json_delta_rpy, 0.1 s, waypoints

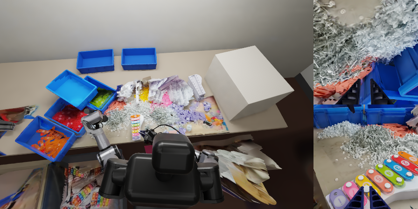R 343 165 83, 41 87 -25, 90 -43 0, 10. L 440 484 107, 36 11 -92, -1 99 12, 16. Camera -49 38 1284, 48 0 -88, 4 -100 2

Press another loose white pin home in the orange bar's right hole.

{"right": {"position": {"x": -1.2, "y": 5.5, "z": -6.2}, "rotation": {"roll": 1.1, "pitch": -0.3, "yaw": 0.0}, "grip": 0.00}, "left": {"position": {"x": -1.2, "y": 17.0, "z": -5.1}, "rotation": {"roll": -3.5, "pitch": 2.3, "yaw": 12.5}, "grip": 0.16}}
